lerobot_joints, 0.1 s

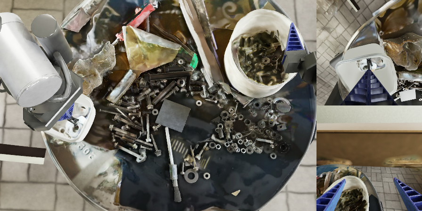R joints -24 -15 -8 -129 -17 71 -87, 536 -221 197, 94 15 -29, 15 -99 0, 103. L joints -75 71 -64 -102 92 84 -16, 373 232 58, 0 0 -100, 83 -55 0, 3. Camera 186 36 879, 26 2 -97, 9 -100 0
{"right_j1.pos": -23.9, "right_j2.pos": -15.1, "right_j3.pos": -8.2, "right_j4.pos": -128.6, "right_j5.pos": -17.5, "right_j6.pos": 71.1, "right_j7.pos": -87.3, "right_grip.pos": 100, "left_j1.pos": -74.6, "left_j2.pos": 71.4, "left_j3.pos": -64.2, "left_j4.pos": -101.7, "left_j5.pos": 91.6, "left_j6.pos": 83.7, "left_j7.pos": -16.1, "left_grip.pos": 3}

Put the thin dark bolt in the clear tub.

{"right_j1.pos": -23.9, "right_j2.pos": -15.1, "right_j3.pos": -8.2, "right_j4.pos": -128.6, "right_j5.pos": -17.5, "right_j6.pos": 71.1, "right_j7.pos": -87.3, "right_grip.pos": 100, "left_j1.pos": -74.0, "left_j2.pos": 70.9, "left_j3.pos": -64.5, "left_j4.pos": -101.4, "left_j5.pos": 91.1, "left_j6.pos": 83.1, "left_j7.pos": -15.9, "left_grip.pos": 0}
